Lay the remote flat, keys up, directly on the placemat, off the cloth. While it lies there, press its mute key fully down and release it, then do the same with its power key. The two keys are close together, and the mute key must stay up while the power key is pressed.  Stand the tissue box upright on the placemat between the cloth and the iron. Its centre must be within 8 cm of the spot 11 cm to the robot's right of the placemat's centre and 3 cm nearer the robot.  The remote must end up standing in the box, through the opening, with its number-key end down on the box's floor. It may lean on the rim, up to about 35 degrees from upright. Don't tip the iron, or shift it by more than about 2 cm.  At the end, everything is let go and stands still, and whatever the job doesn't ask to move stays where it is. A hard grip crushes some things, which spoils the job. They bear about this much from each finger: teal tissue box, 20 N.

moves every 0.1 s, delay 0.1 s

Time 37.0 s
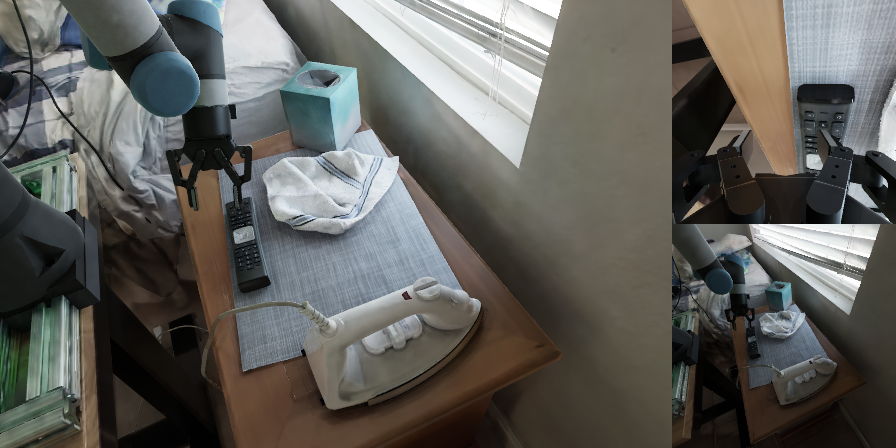C548 R433627378494585448597518517058

R503499505
R502500504
R502501504
R501501504
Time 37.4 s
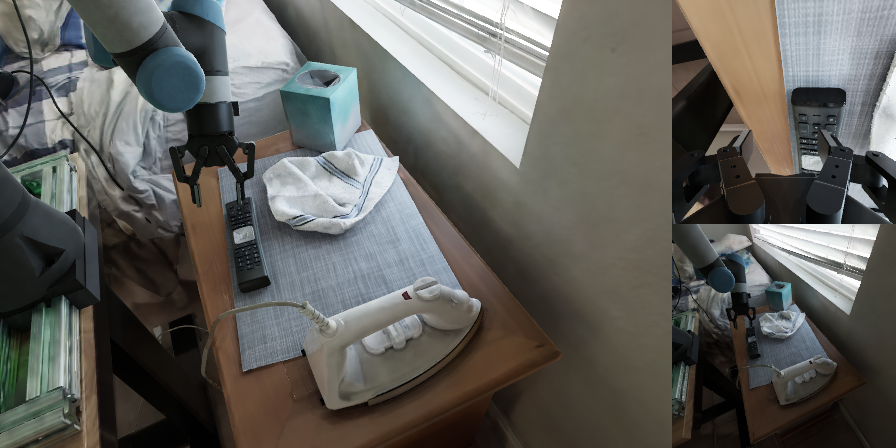C548 R434627379494585448597518517058

R501501504
R501501503
R501501502
R501501501
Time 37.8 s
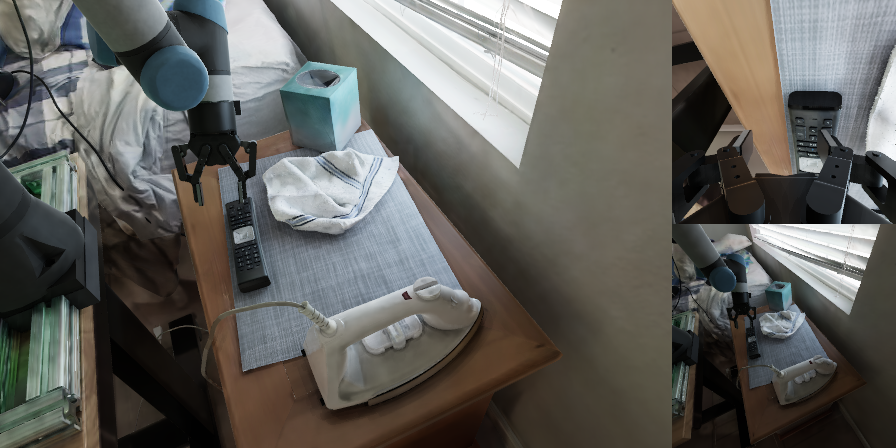C548 R435627380494585448597518517058

R500502501
R500503501
R500503501
R500503501
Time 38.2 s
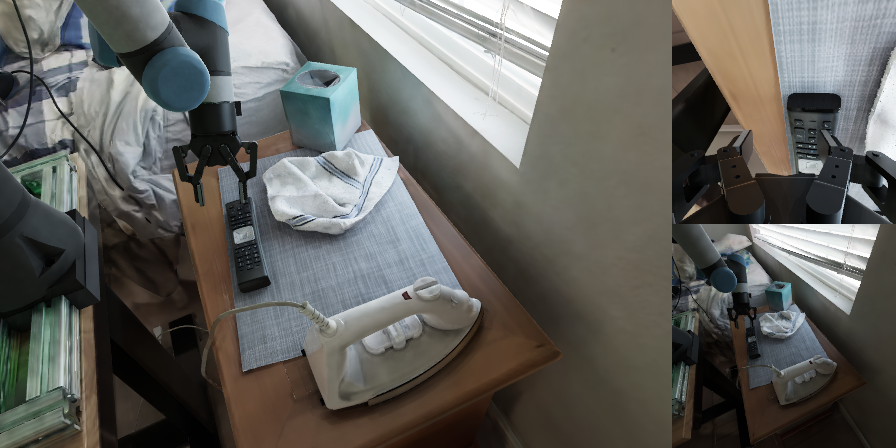C548 R435627381494585448597518517058

R500503500
R500504500
R500503500
R499503500
